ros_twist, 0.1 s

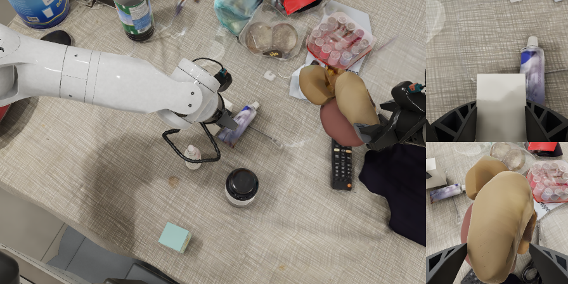R 545 -310 193, 25 51 -82, 89 -45 0, 67. L 468 -13 62, 33 -6 -94, -18 -98 -1, 42. Camera 137 -177 951, 28 15 -95, 46 -89 0

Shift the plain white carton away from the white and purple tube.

right_twist: {linear: {x: 0.000, y: 0.000, z: 0.000}, angular: {x: 0.00, y: 0.00, z: 0.00}}
right_gripper: {position: 0.026}
left_twist: {linear: {x: -0.003, y: 0.006, z: -0.019}, angular: {x: 0.00, y: 0.00, z: 0.00}}
left_gripper: {position: 0.036}
